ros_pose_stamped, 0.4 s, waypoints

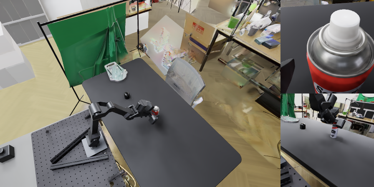R 482 -10 110, 87 -2 -50, -3 -100 -1, 84. Camera 90 -495 1110, 30 54 -79, 88 -48 0
pose: {position: {x: 0.4820, y: -0.0103, z: 0.1103}, orientation: {x: 0.866, y: -0.015, z: 0.500, w: 0.005}}
gripper: {position: 0.0842}

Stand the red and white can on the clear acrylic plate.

pose: {position: {x: 0.4726, y: -0.0111, z: 0.1028}, orientation: {x: 0.856, y: -0.015, z: 0.517, w: 0.005}}
gripper: {position: 0.0846}
